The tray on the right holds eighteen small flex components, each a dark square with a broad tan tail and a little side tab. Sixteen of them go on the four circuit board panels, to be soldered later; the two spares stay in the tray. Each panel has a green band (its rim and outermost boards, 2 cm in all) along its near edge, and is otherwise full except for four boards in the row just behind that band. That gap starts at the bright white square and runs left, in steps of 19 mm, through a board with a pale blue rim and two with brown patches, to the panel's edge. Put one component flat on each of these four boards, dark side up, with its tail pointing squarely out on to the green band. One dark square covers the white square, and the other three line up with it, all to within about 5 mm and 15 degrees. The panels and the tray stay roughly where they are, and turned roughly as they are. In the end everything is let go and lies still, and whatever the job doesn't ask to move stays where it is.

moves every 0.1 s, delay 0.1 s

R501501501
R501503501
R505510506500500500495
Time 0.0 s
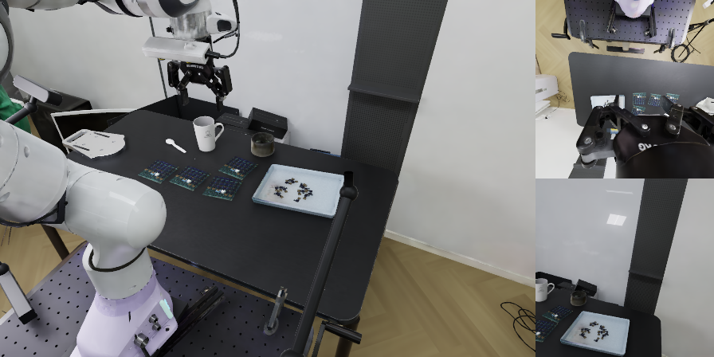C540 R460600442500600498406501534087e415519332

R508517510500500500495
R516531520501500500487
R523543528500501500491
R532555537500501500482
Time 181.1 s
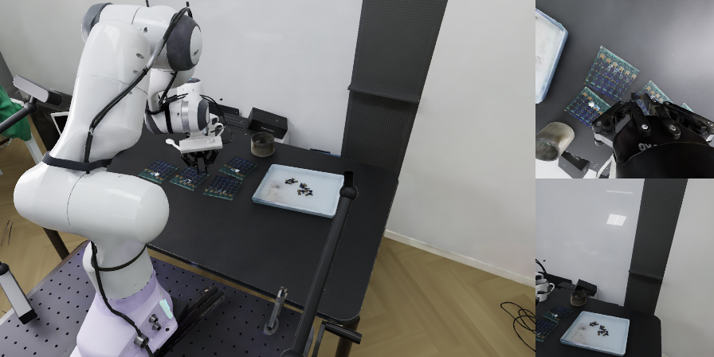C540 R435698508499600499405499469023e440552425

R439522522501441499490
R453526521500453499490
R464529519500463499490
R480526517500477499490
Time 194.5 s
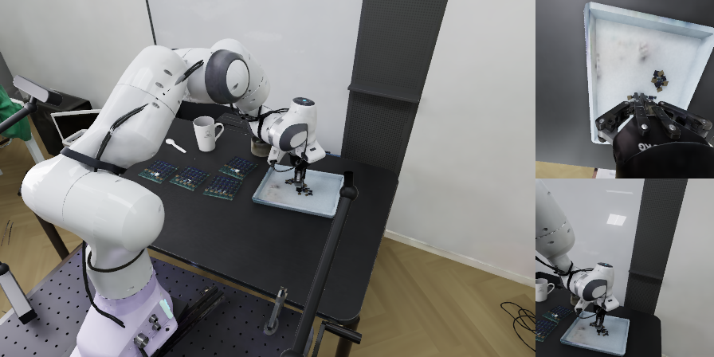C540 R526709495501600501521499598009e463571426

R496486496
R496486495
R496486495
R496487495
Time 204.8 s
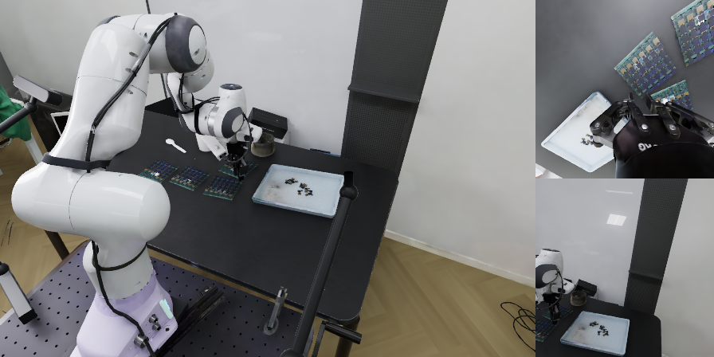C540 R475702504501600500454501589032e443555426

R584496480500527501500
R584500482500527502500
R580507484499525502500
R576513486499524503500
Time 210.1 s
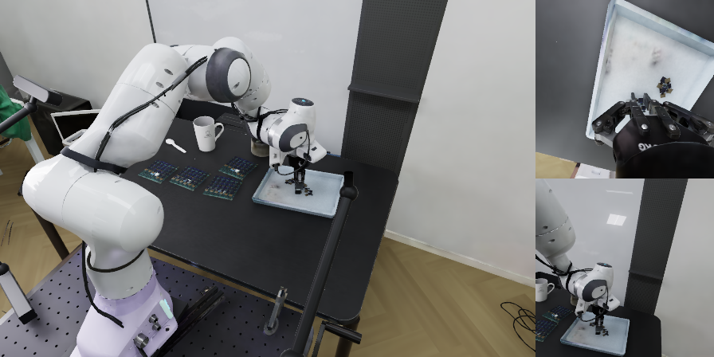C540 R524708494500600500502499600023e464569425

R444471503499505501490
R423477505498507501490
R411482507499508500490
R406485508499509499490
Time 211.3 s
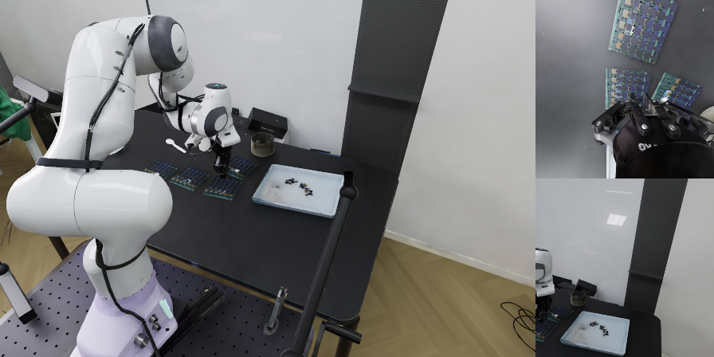C540 R454703510498600499524501597023e430557429

R418488510501510498490
R418488511501510499490
R418489514501511499490
R419493516500511499490
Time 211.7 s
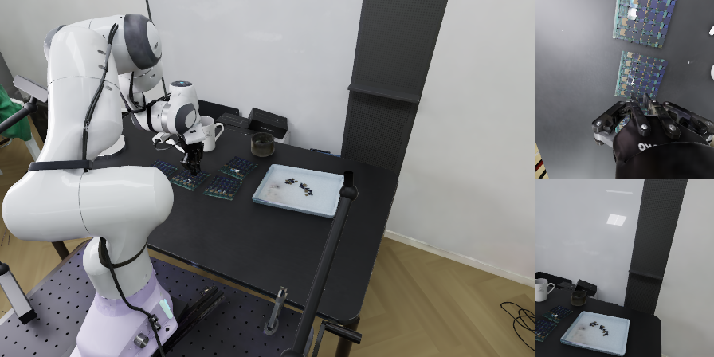C540 R427702514499600500533500594023e417558429

R419498517499511499490
R423505517498510498490
R427510517498509498490
R442513515499508498490
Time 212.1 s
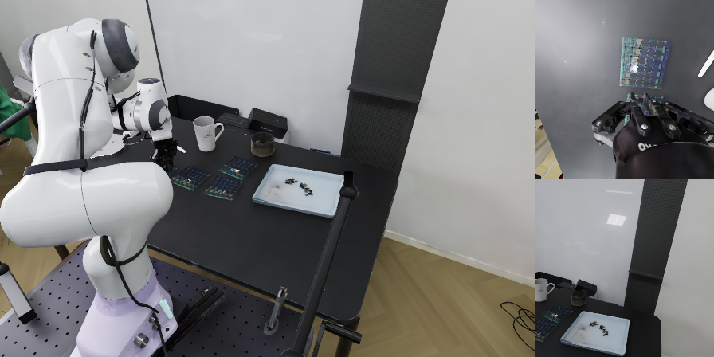C540 R401702518498600501542500591023e405561428

R456515514499506498490
R475512510499504498490
R489508508499503499490
R497504506
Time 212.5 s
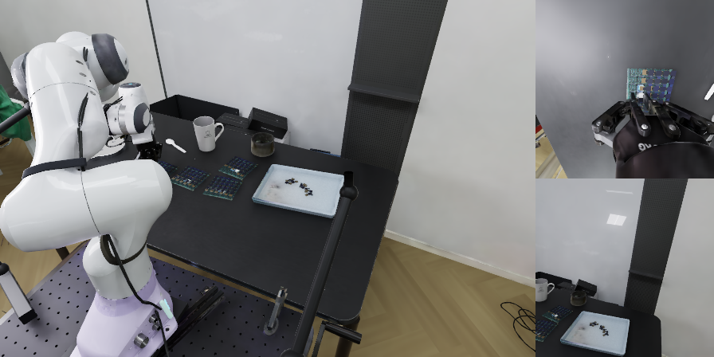C540 R387707522499600501547500588023e398568429

R500501504
R499499502
R498498501
R498496500
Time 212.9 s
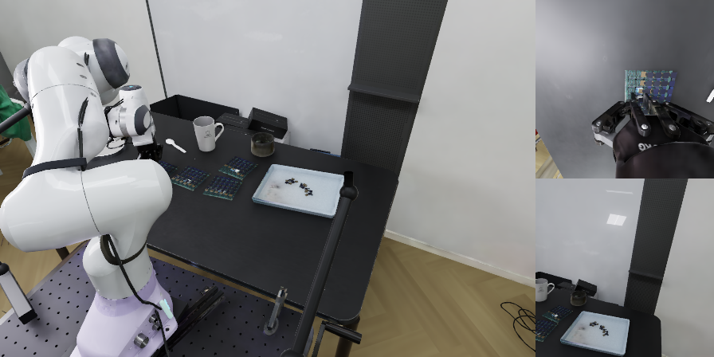C540 R387709523499600501547499588023e398571430

R498496500
R498495500
R498495500
R498495500
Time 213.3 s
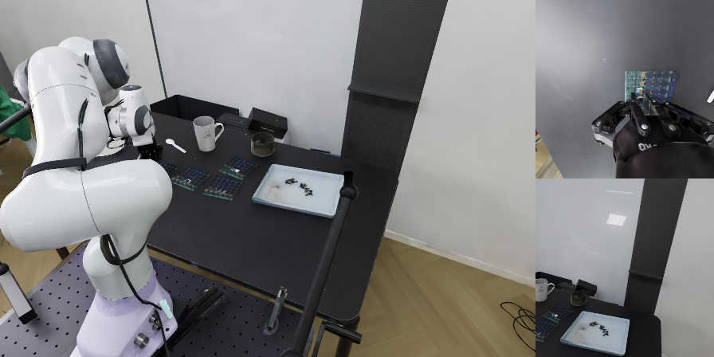C540 R387709523499600501548500588023e398571430

R499497499
R499498499
hold
hold
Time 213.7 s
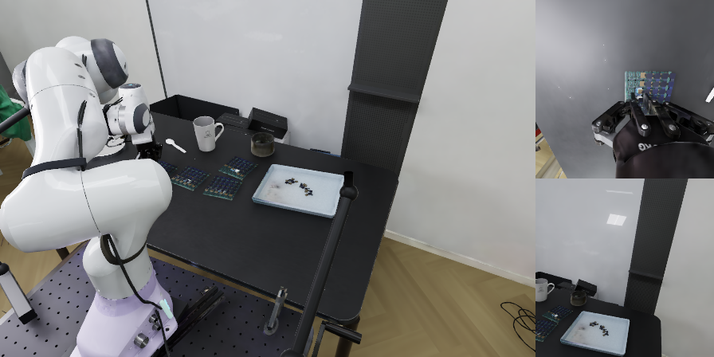C540 R386708523500600500548500588023e397571430

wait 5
R500502499e500501500
R500506499e500504501
R500508499e500505502
R500507499e500505502
R500505501
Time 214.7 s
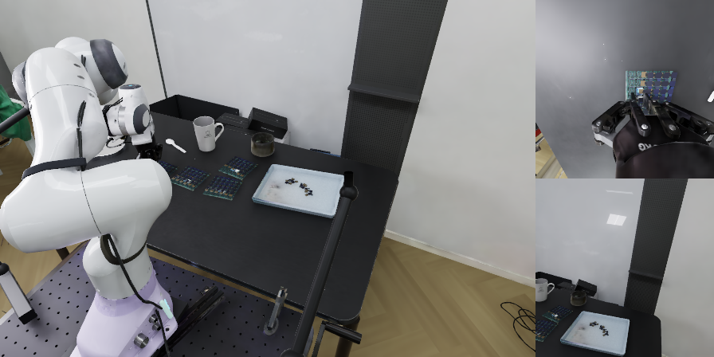C540 R387709522500600499548500588023e397571430

R499503502
R499502503
R499501503
R499501503
R499501503
R499501503
R499502502
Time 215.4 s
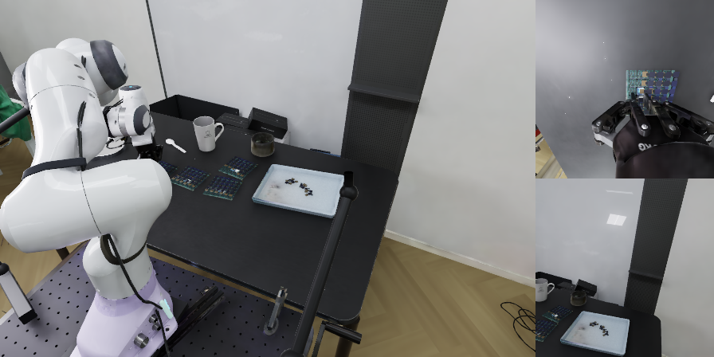C540 R387709522500600499548501588023e397572430

R499501502
hold
hold
hold
hold
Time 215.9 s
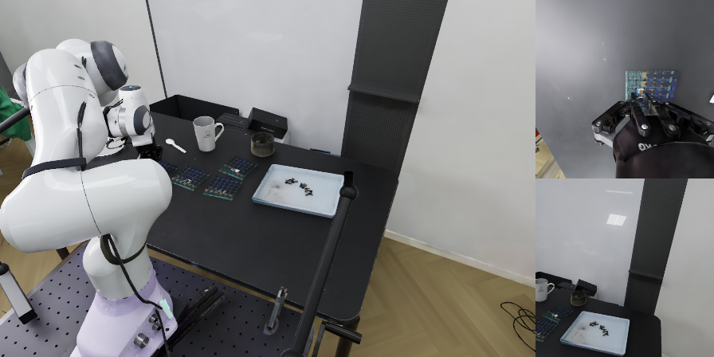C540 R387710523500600500548500588023e397572430

hold
hold
hold
R500501499500500500514
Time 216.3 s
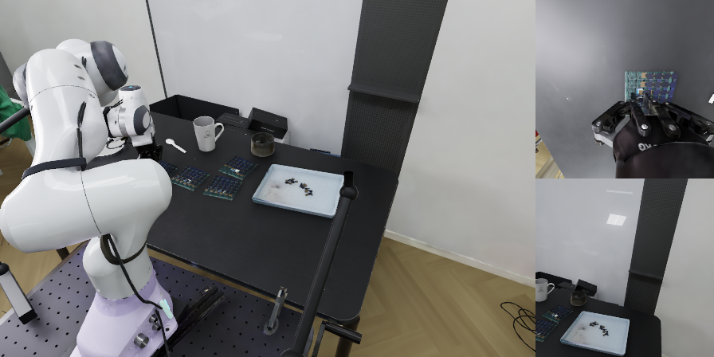C540 R387710523500600500548500588023e397572430

R500501499500500500511
R501500499500500500511
R501500499500500500505
hold
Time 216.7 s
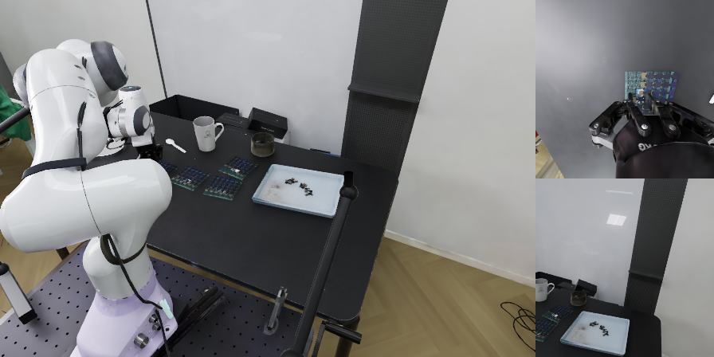C540 R387710523500600500548500588035e397572430

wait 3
R500497499
R500494499
R500487499
R501480499
R508474498499500500506
R516470495499500500506
R538472490
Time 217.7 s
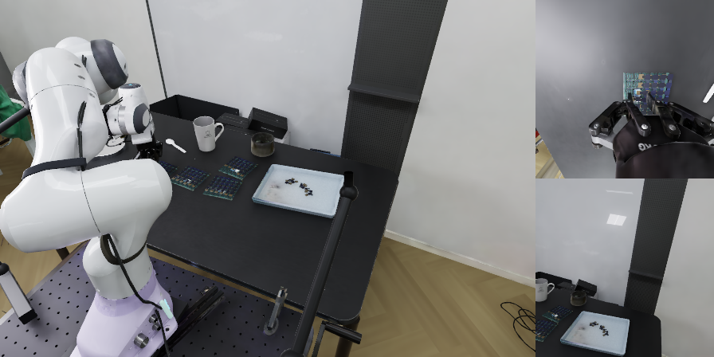C540 R387707524499600502548499587038e398571430

R555475485
R575481481498501499500
R585486480
R590489479
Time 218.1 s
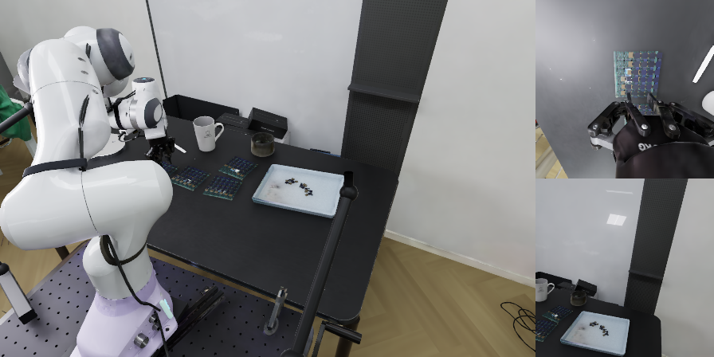C540 R402703523500600501549499587041e404565429

R591491478
R589491479499501500500
R588490479
R586490481
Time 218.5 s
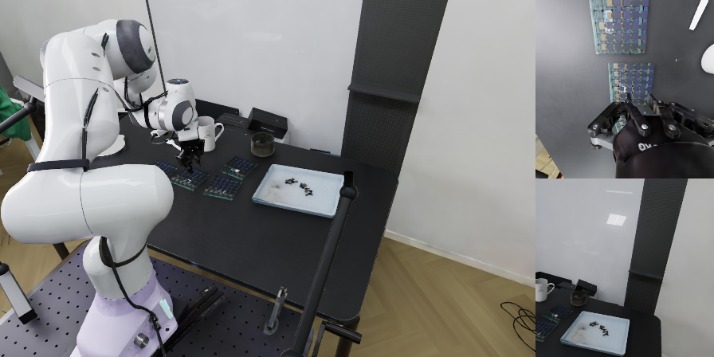C540 R431702518500600500550500587041e415561430

R586490482
R586491483500501500500
R586491483
R586492484
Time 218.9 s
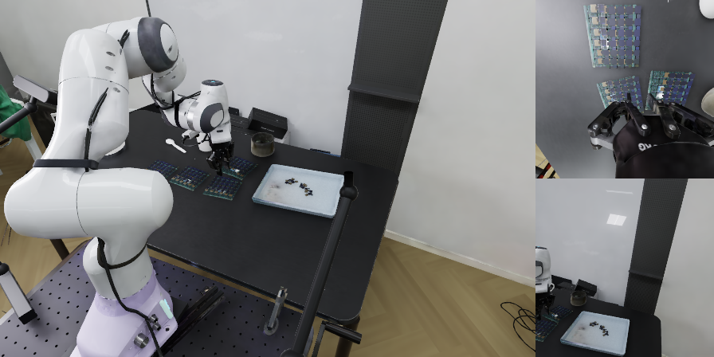C540 R459702513500600500551500586041e428559430

R585492486
R586493488500501501500
R586494490
R586499491
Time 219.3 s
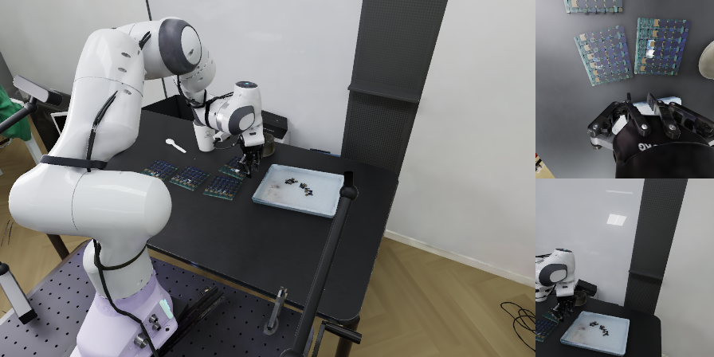C540 R487700507501600502552498585041e440560429

R586504491
R582509493497500501500
R579513494497500501500
R563516498497500501500
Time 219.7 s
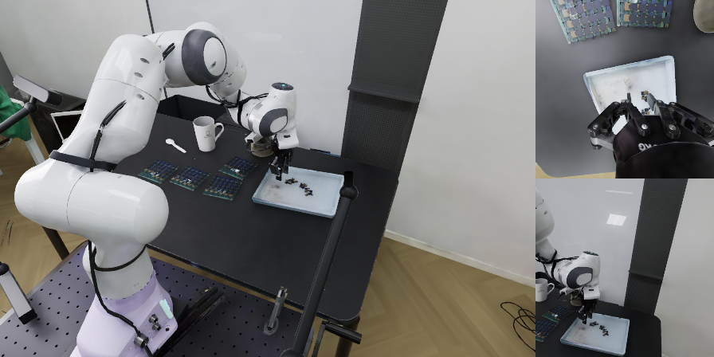C540 R513700502501600502554498584041e453564428

R549517500
R529515503
R514512505497499501500
R504508505497498501500
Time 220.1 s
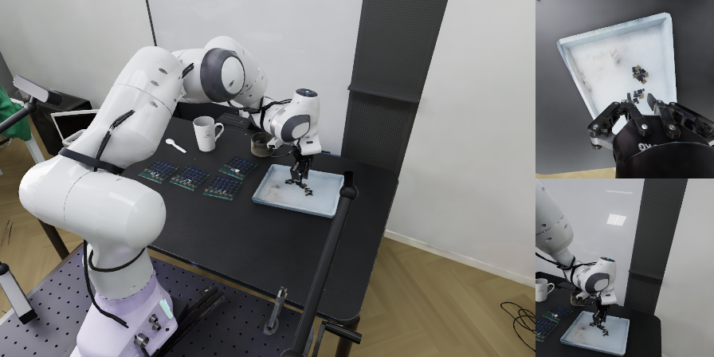C540 R529705500501600502554498584041e461572427

R500505504
R499502502
R499501501
hold
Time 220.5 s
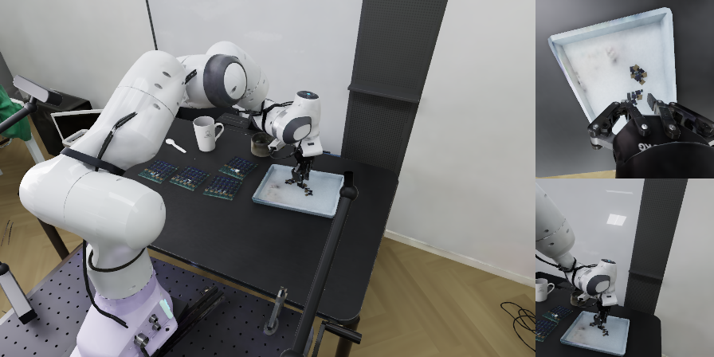C540 R529707502501600502554498584041e462575428

hold
hold
hold
hold
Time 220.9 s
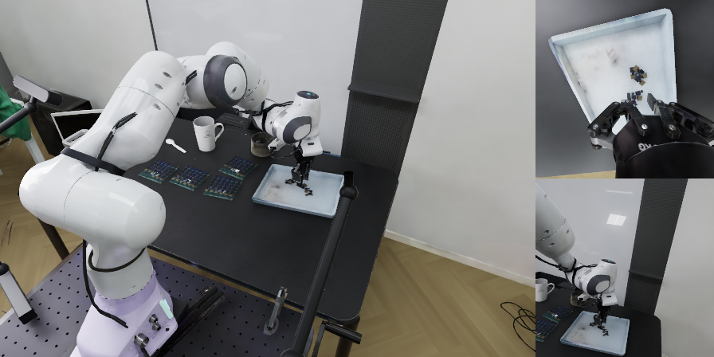C540 R529707502500600501554499584041e462576428

R502500499
R502500498
R501501499
hold
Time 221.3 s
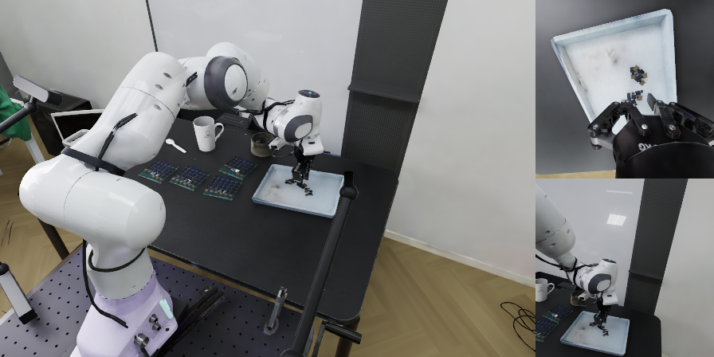C540 R529707502499600500553501585041e462577428

hold
hold
hold
hold
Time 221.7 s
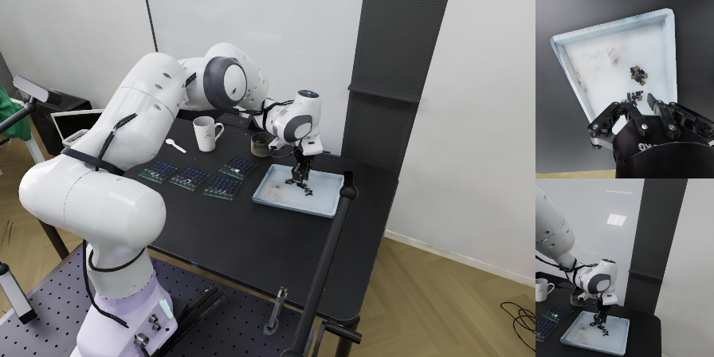C540 R529707502500600499553501585041e462577429

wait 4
R500504499e501501500
R500512499e504507500
R500516499e505510500
R500515500e505509500
R501510503
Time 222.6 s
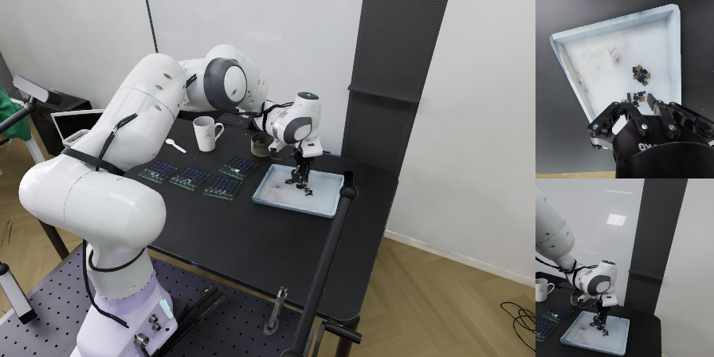C540 R529709500499600498553502585041e462578429

R502505505
R503503506
R502502505
R502502505
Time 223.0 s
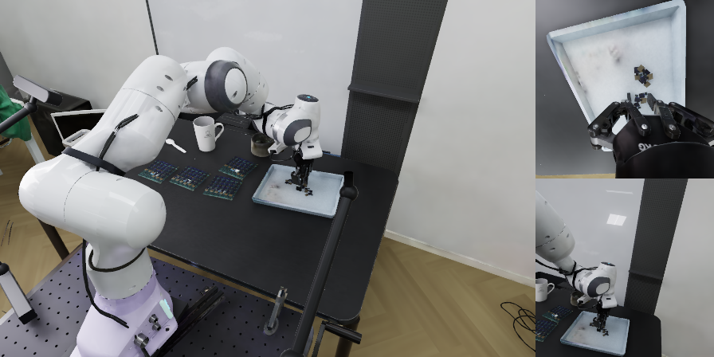C540 R529710500499600498552502585041e462579429

R502502504
R502502503
R502502502
R502502502
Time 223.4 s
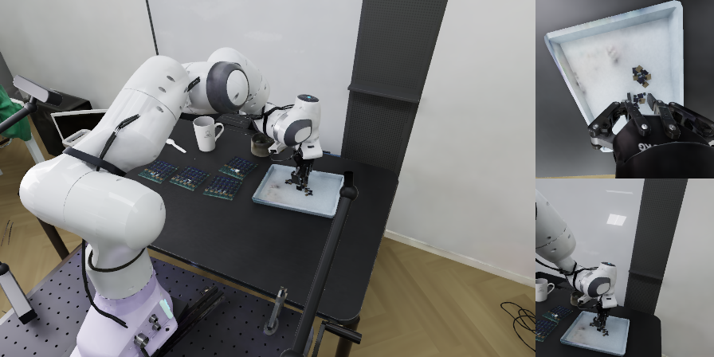C540 R529711501499600499553502585040e463579429

R501502501
R501502501
hold
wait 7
R501501501501500499460
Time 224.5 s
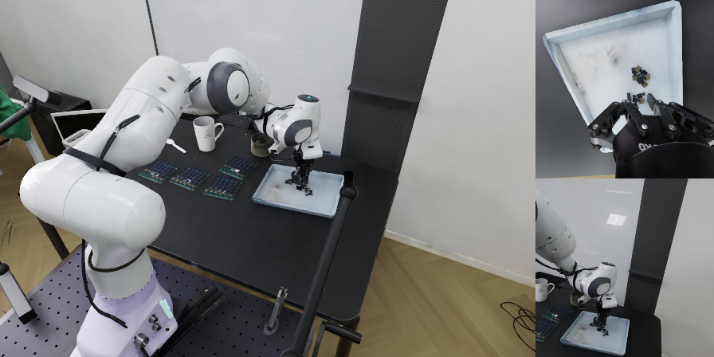C540 R529711501499600499553501585040e463579429

R501501501501500499460
R500501500500500500462
R499502497500500500472
R499501497500500500476
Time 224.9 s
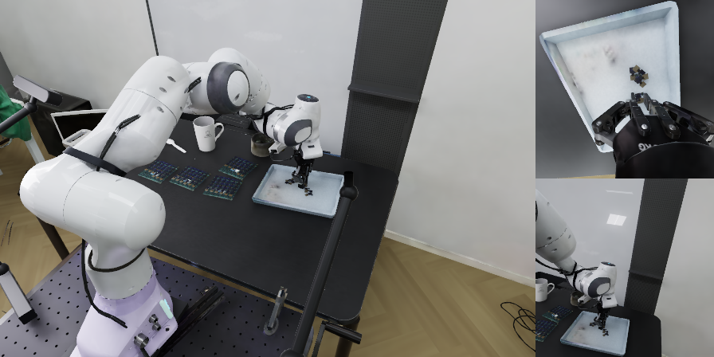C540 R530710502500600500553500585023e463579428

R499500497500500500476
R499497497500500500476
R499494497
R499490497
R499485497
R499483497
R498481497
R498481497
R498483496
R497484495
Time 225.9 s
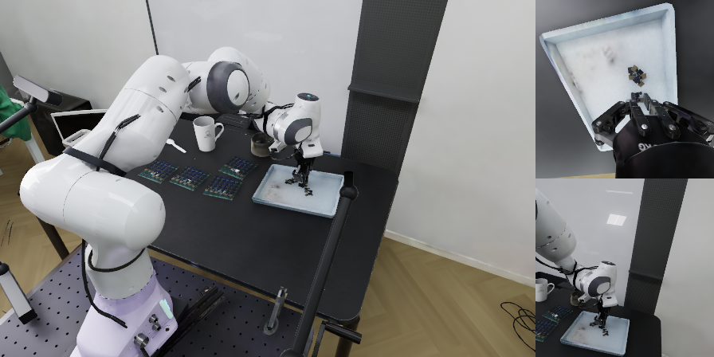C540 R530709503501600501553499585023e463579428

R497486494
R497486494
R497486494
R497487495
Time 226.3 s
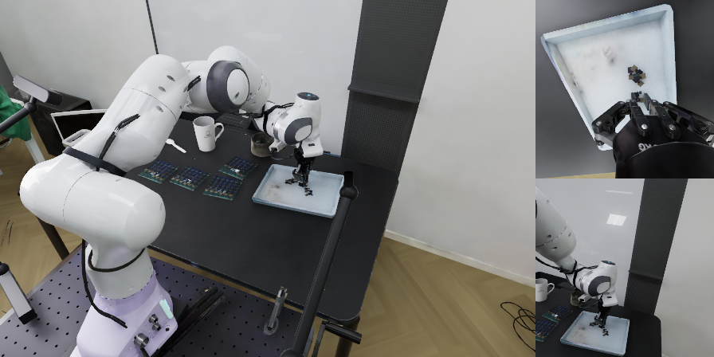C540 R530708503501600501553499585023e463578428

R497490495
R497495496
R497499497
R498502499
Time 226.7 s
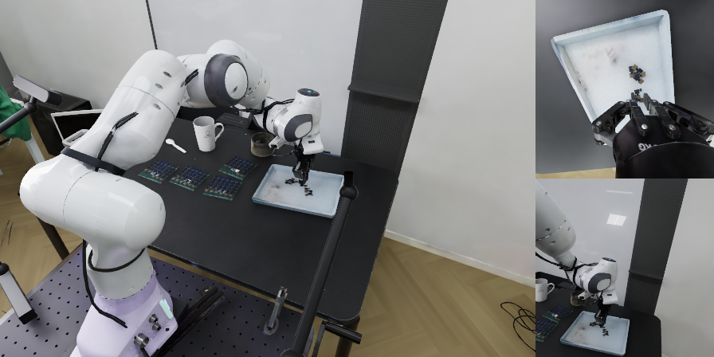C540 R530705502500600501554499584023e462575428

R499502500
hold
R502501501
R502501501
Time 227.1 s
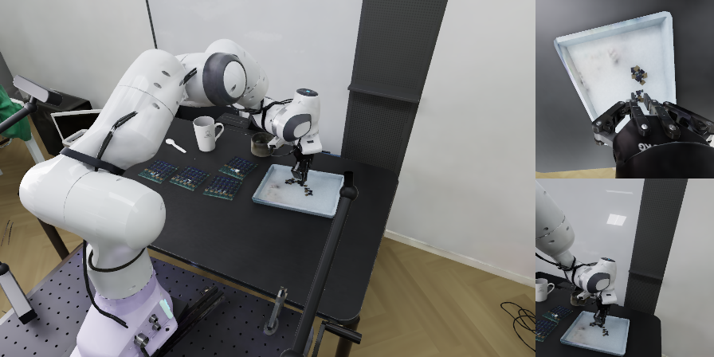C540 R529705501500600500553500585023e462574428

R502501501
R501501502
R501501502
R501501503
R501501503
R501500503
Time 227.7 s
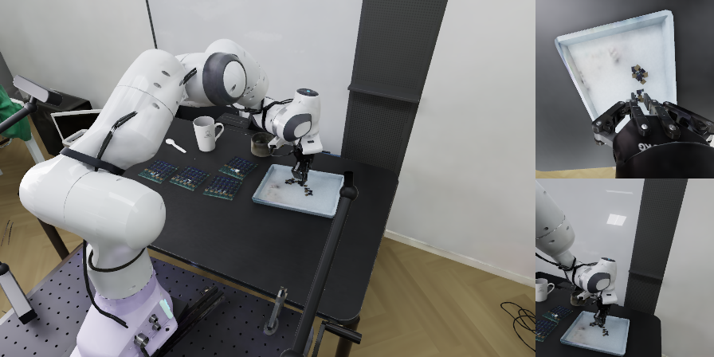C540 R529705501500600500553500585023e462574428

R500499502
R493496502500495500490
R485493502500490500490
R465489504500478500490
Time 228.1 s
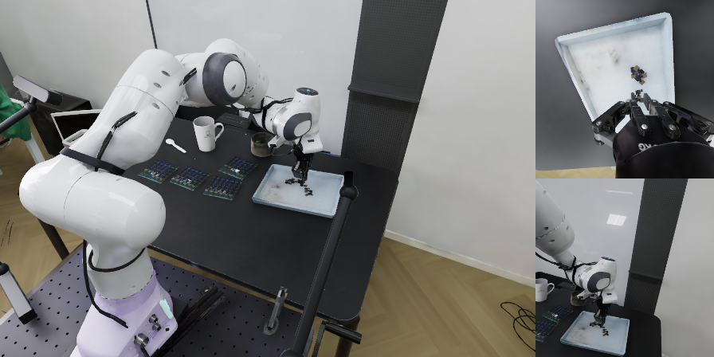C540 R529705502500600500551500586023e461574428

R446486506500468501490
R425485506500457501490
R412484506501450500490
R405487505502445500490
